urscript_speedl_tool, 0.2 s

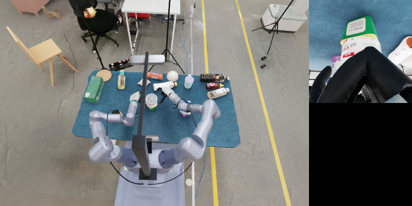R 30 1116 692, -80 57 -17, -21 -1 98, 100, tips -25 72 137, -35 160 139, -32 79 89, -45 82 71, -59 81 57. L -87 1124 671, 69 71 16, -22 -1 98, 100, tips -1 72 139, 12 159 143, 18 81 91, 33 83 75, 50 82 65. Camera 1274, 0 87 50, 100 0 0

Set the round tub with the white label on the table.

speedl(in_tool([-0.007, 0.009, 0.026, 0.00, 0.03, 0.02]), a=5) # right
rq_move(0) # right
set_thumb([0.000, 0.000, 0.000]) # right
set_index([0.000, 0.000, 0.000]) # right
set_middle([0.000, 0.000, 0.000]) # right
set_ring([0.000, 0.000, 0.000]) # right
set_little([0.000, 0.000, 0.000]) # right
speedl(in_tool([-0.007, 0.003, 0.024, 0.01, -0.02, -0.01]), a=5) # left
rq_move(0) # left
set_thumb([0.000, 0.000, 0.000]) # left
set_index([0.000, 0.000, 0.000]) # left
set_middle([0.000, 0.000, 0.000]) # left
set_ring([0.000, 0.000, 0.000]) # left
set_little([0.000, 0.000, 0.000]) # left
